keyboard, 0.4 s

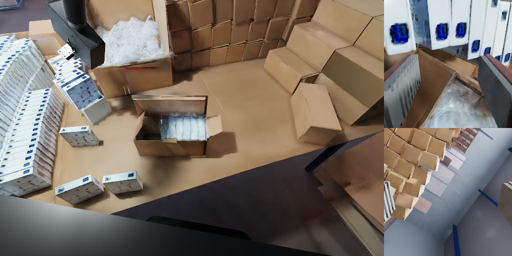R 500 72 251, -49 11 86, -51 -84 -19, 70. L -341 326 513, -44 84 32, -67 -54 51, 39. Base. Head 10 52. Camera 539, 1 79 61, 100 -1 0

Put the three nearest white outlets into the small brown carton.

L> a12 f1 s14 k3 l3 z31
